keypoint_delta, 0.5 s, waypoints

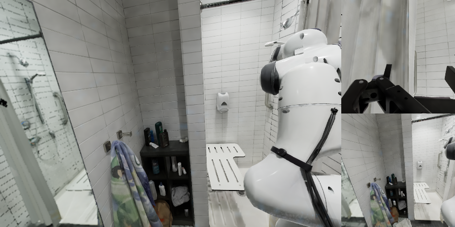R 803 92 913, 45 63 63, -83 2 56, 74. Camera 757, -3 26 96, 99 11 0

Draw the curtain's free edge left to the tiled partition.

R514506530493501508500496502
